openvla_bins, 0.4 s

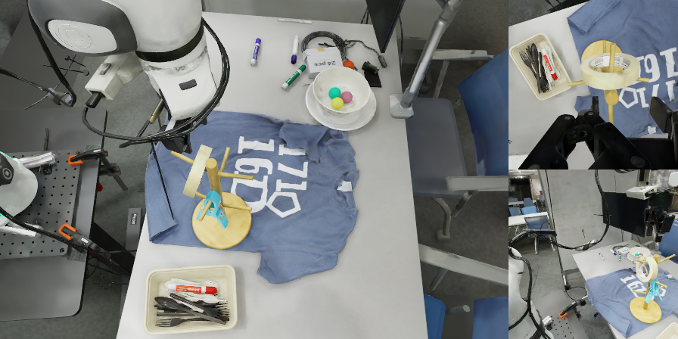R -107 -63 656, -2 45 90, 36 -83 42, 61. Camera 997, 1 -44 -90

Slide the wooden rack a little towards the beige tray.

128 128 128 128 128 128 173
